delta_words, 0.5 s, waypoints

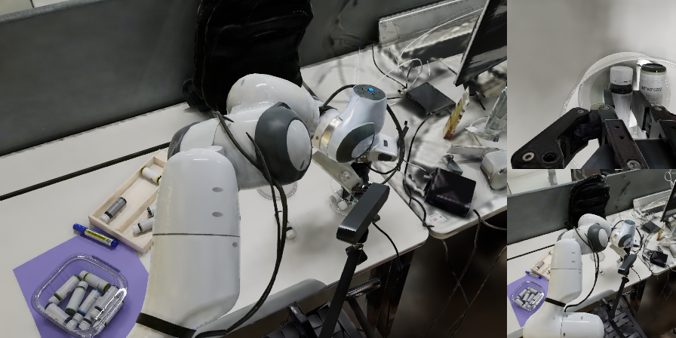R 261 969 763, 2 100 -5, -57 5 82, 21. Camera 1002, 0 75 66, 100 0 0

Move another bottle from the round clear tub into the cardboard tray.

R left 1 down 20 near 5 ccw 3 open 1
